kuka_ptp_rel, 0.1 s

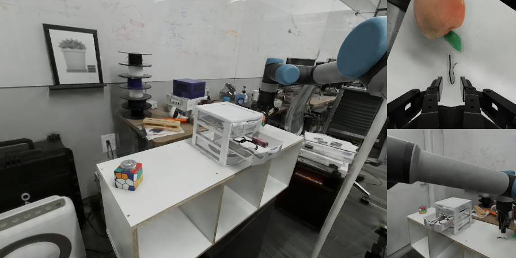R joints -216 -33 47 -104 -90 25, 757 -383 64, 0 0 -100, -88 -48 0, 28. Camera 288 477 375, 70 -60 -39, -63 -77 7

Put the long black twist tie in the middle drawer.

PTP_REL {A1 -0.02, A2 0.33, A3 0.24, A4 -0.56, A5 0.00, A6 -0.03}
